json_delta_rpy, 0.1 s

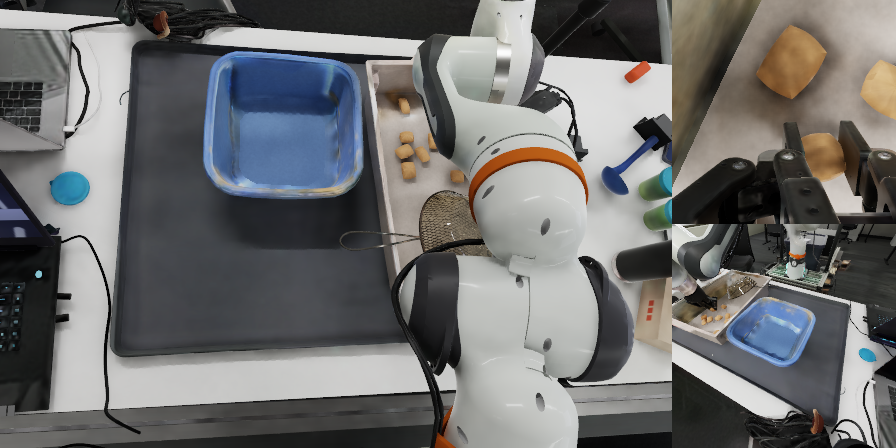R 654 -223 34, -36 -21 -91, -48 88 -1, 25. Camera 299 200 855, 23 -16 -96, -3 -99 16

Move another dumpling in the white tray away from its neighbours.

{"arm": {"position": {"x": -0.2, "y": 0.1, "z": -2.1}}}
